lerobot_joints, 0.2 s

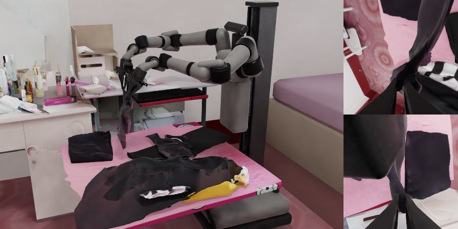R joints -73 40 -51 -92 13 42 -68, 557 -91 306, 22 34 -91, 97 -12 19, 9. L joints -67 30 -56 -105 -41 58 -81, 576 75 308, 54 12 -83, -84 9 -53, 9. Camera 955 1703 825, -32 -88 -34, -94 34 0
{"right_j1.pos": -72.8, "right_j2.pos": 40.0, "right_j3.pos": -50.6, "right_j4.pos": -92.2, "right_j5.pos": 13.0, "right_j6.pos": 42.0, "right_j7.pos": -67.8, "right_grip.pos": 10, "left_j1.pos": -67.3, "left_j2.pos": 30.1, "left_j3.pos": -56.1, "left_j4.pos": -105.5, "left_j5.pos": -41.0, "left_j6.pos": 57.8, "left_j7.pos": -80.7, "left_grip.pos": 10}

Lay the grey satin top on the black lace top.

{"right_j1.pos": -74.4, "right_j2.pos": 42.0, "right_j3.pos": -51.1, "right_j4.pos": -97.7, "right_j5.pos": 16.3, "right_j6.pos": 45.5, "right_j7.pos": -67.5, "right_grip.pos": 0, "left_j1.pos": -69.4, "left_j2.pos": 35.7, "left_j3.pos": -57.4, "left_j4.pos": -111.9, "left_j5.pos": -39.6, "left_j6.pos": 59.9, "left_j7.pos": -83.4, "left_grip.pos": 0}
